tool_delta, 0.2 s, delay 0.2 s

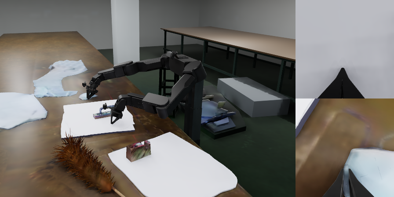R -506 771 2130, -40 84 -37, -68 0 74, 8. L -237 762 1619, -42 90 -9, -21 0 98, 0. Base. Camera 787, 0 34 94, 100 0 0

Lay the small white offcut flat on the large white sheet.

R502498499499499501492 L489498509501497500500 B500500500
